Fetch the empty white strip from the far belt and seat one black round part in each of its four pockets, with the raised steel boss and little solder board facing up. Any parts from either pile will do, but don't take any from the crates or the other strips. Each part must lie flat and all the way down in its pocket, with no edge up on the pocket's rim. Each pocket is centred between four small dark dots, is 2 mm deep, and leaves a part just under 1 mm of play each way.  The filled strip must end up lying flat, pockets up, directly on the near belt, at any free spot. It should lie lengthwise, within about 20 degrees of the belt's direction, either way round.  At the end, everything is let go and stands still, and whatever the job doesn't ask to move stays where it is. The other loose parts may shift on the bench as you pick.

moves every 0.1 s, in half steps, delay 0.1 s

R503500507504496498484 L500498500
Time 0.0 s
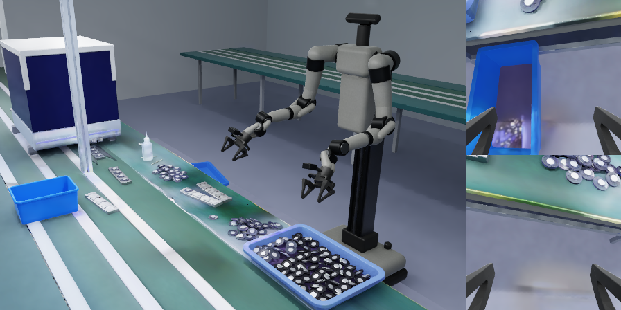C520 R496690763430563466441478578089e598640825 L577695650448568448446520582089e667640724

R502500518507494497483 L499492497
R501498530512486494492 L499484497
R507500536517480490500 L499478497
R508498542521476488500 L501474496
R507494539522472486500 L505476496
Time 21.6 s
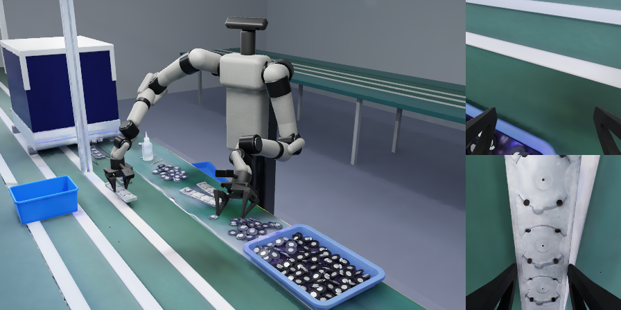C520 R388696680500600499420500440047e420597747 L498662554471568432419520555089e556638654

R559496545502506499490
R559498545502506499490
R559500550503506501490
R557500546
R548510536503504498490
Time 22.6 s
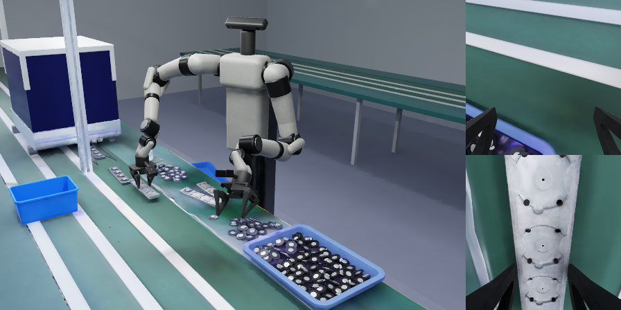C520 R408700694500600500417500445047e421592755 L498662554471568432419520555089e556638654

R504514502
R501514502
R501512502
R503510501
R504508499
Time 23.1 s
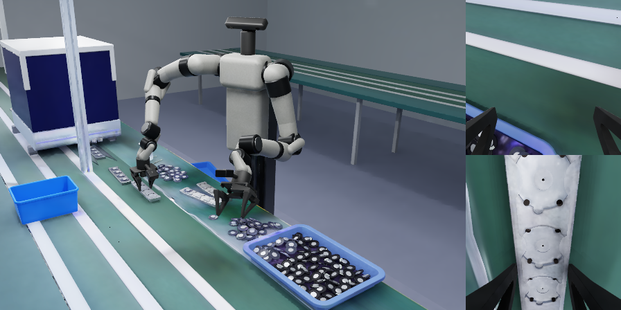C520 R408703694500600500416500445047e421594755 L498662554471568432419520555089e556638654

R503508498
R502506499
hold
hold
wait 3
R502500499500500500515
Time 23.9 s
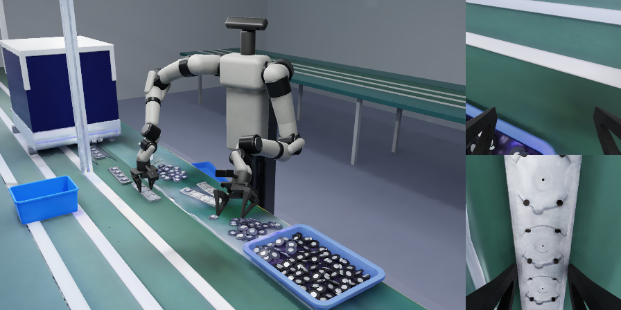C520 R409704694500600500416500445047e421596755 L498662554471568432419520555089e556638654

R502500499500500500515
R500500500500500500513
hold
hold
hold
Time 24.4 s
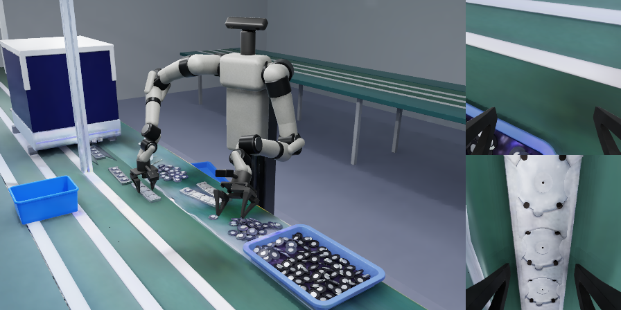C520 R409704694500600500417500445059e421594755 L498662554471568432419520555089e556638654

hold
R500488500
R500478500
R503456505
R502436511
R505442533
R512460559
R519474569
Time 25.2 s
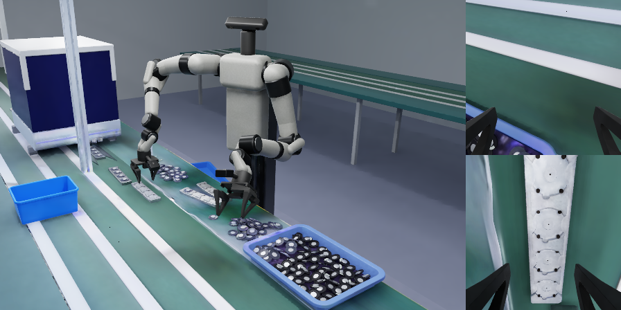C520 R410692699499600499417499445059e420582758 L498662554471568432419520555089e556638654

R525486570
R526496572
R530502578
R521500553
R519498550
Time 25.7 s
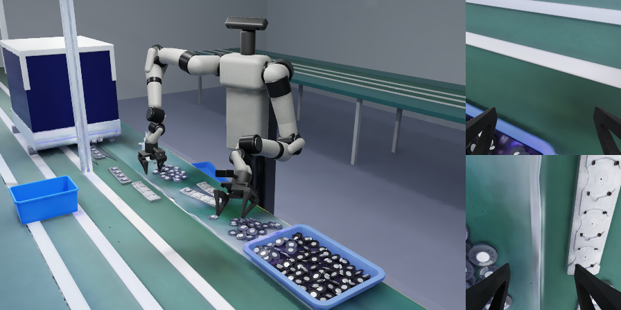C520 R415691715499600501417500445059e421569760 L498662554471568432419520555089e556638654

R526500557
R532502577
R524502554
R516502539
R519506536
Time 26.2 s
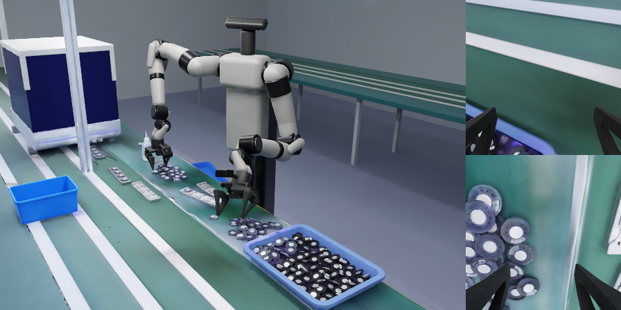C520 R419691727499600499417499445059e423563761 L498662554471568432419520555089e556638654

R520508544
R516508539
R505514526
R499518517e504516509
R505520511
